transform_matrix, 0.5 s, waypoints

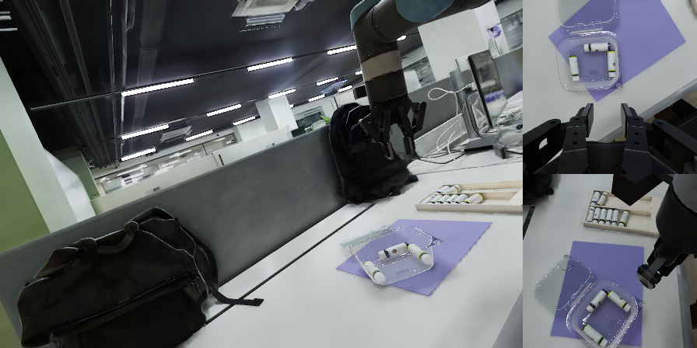R 395 28 286, 9 7 -99, -62 -78 -11, 32. Camera 65 562 384, 86 -50 -7, -49 -79 -37
matrix: 0.783 -0.616 0.089 0.395 -0.622 -0.780 0.069 0.028 0.027 -0.109 -0.994 0.286; gripper: 0.032

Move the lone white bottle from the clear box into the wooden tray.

matrix: 0.843 -0.513 0.160 0.498 -0.538 -0.804 0.254 0.093 -0.002 -0.300 -0.954 0.105
